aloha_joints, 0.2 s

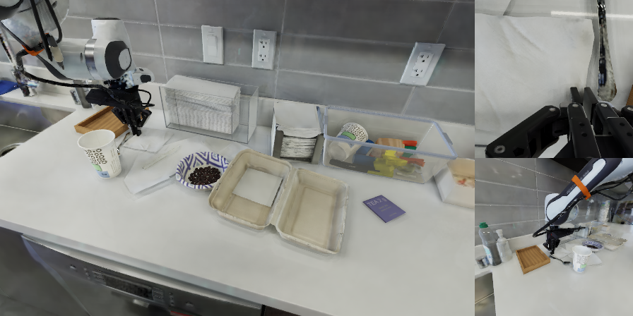R joints 10 36 5 -98 -5 135 14, 654 168 7, 1 0 -100, -5 100 0, 10. Camera 37 -372 495, 75 22 -62, 30 -95 2
[0.176, 0.628, 0.084, -1.712, -0.080, 2.351, 0.241, 0.11]

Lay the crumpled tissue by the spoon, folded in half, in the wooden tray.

[0.171, 0.627, 0.089, -1.717, -0.073, 2.349, 0.235, 0.00]
